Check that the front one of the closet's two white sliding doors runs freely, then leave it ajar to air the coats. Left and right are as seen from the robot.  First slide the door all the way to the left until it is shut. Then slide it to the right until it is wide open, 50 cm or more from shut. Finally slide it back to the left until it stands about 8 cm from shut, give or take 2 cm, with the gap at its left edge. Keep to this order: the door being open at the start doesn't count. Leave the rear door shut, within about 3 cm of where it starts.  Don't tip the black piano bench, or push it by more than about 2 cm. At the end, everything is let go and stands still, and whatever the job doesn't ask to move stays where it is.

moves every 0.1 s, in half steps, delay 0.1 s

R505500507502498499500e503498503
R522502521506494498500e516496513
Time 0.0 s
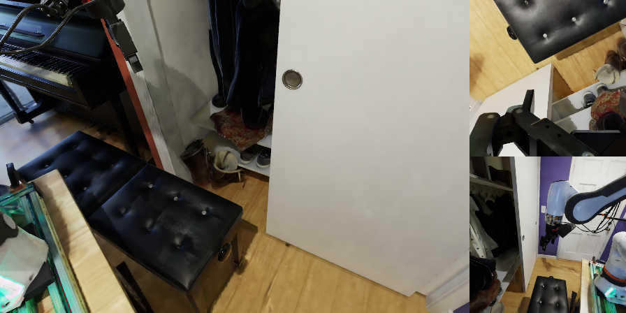C545 R440568390514599501451506587088e365464296

R547504543512486497500e536494528
R578508564515476495500e561490546
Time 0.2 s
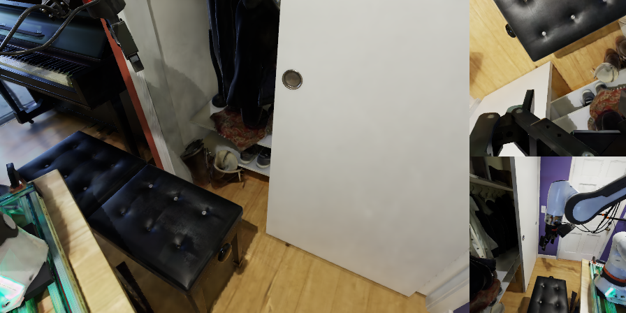C545 R441568392516599504449505586088e366464297

R614512582520470491500e586490563
R647520593523464488500e608494580
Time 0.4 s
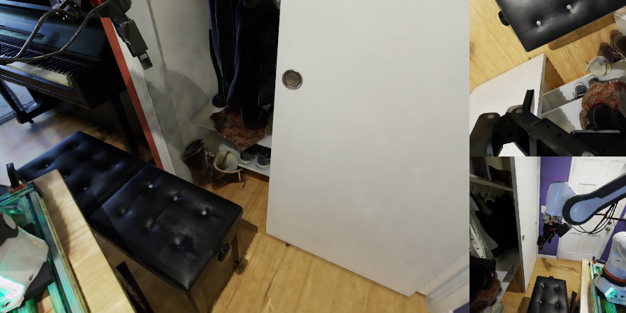C545 R447568397518598511443501582088e370464300

R679528597524460481500e629500592
R703538591522460475500e643512599
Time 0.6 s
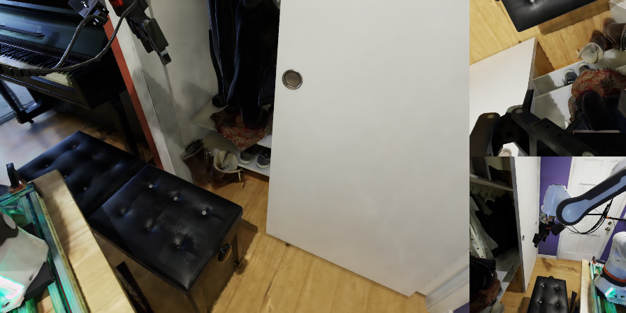C545 R458569404521596520436498577088e377463305

R720548581521460467500e654524604
R728556565515460459500e655538603
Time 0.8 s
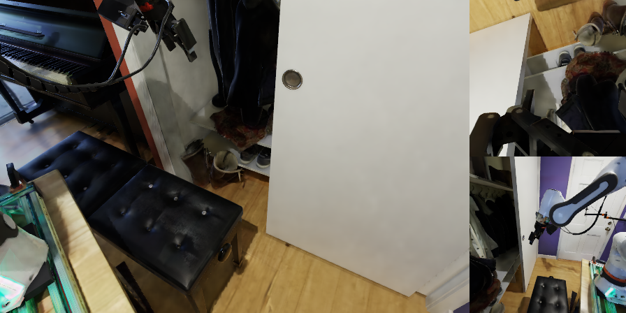C545 R473571410526592529429498570088e387464311

R728564548510462452500e654552599
R721568529505464450500e649564593
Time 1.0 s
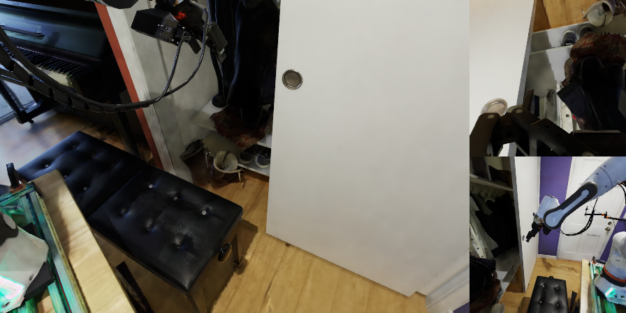C545 R490575413534587535423504563088e397467318

R713568508499468448500e641574581
R697566491495470448500e628578569
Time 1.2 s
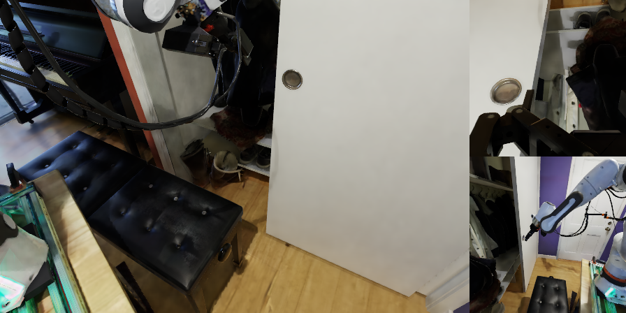C545 R505580413542582539419514557088e407471324

R671560483491474449500e612578558
R644552479490478456500e592572547
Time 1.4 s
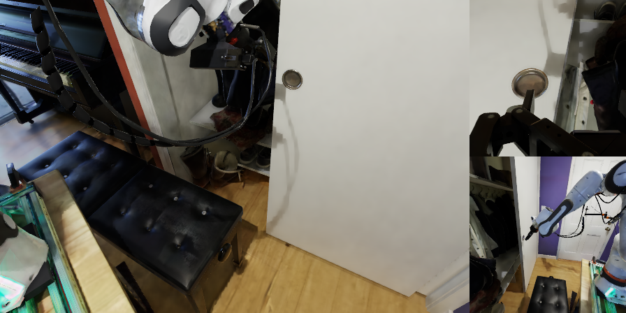C545 R518584411550577541418526551088e415476328

R610540483489484465500e570560537
R578526488491488473500e549544527
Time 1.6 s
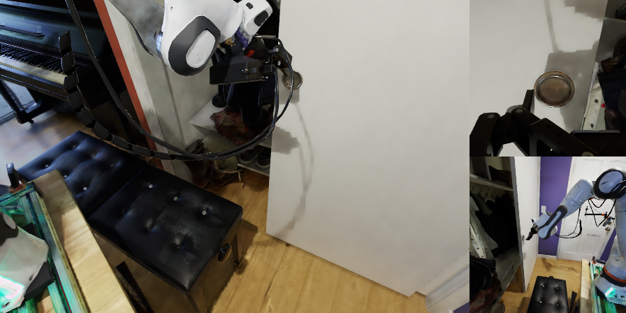C545 R527588409555573541419535547088e421480331

R547512497495492483500e527528517
R526502504496494491500
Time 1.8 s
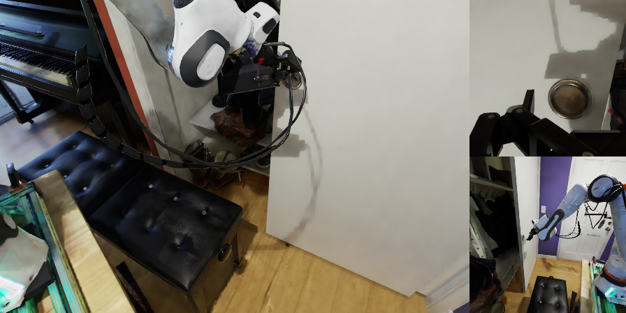C545 R531590408558571541420539545088e424483332

R515496504498498494500
R510494502
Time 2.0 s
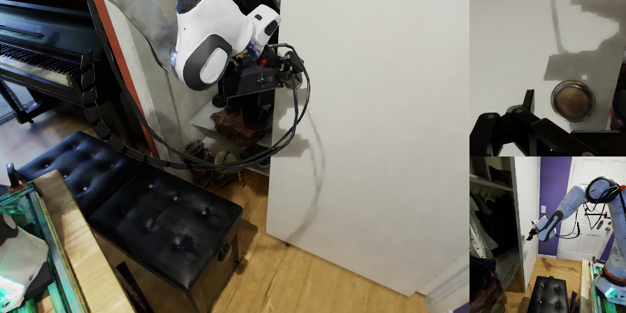C545 R532590409558570542420541544088e425484333

R509496501
R506498499
